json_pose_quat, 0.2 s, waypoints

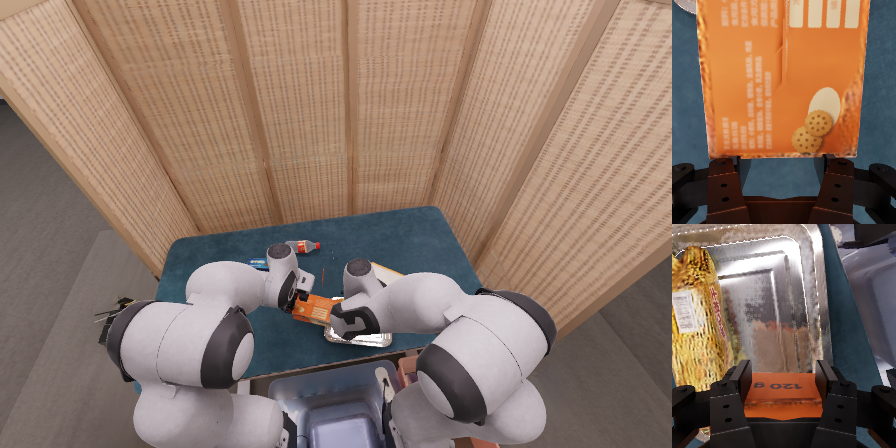R 311 -93 119, -2 -1 -100, -95 31 1, 45. L 390 134 119, -2 1 -100, -95 31 2, 44. Camera -121 -10 1131, 66 -3 -75, -8 -100 -3
{"right": {"position": [0.311, -0.093, 0.119], "rotation": [0.011, 0.587, -0.810, -0.002], "gripper": 0.045}, "left": {"position": [0.390, 0.134, 0.119], "rotation": [0.004, 0.588, -0.809, -0.007], "gripper": 0.044}}

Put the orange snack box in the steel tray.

{"right": {"position": [0.301, -0.147, 0.126], "rotation": [0.002, 0.614, -0.789, -0.003]}, "left": {"position": [0.361, 0.070, 0.124], "rotation": [0.007, 0.613, -0.790, -0.003], "gripper": 0.045}}
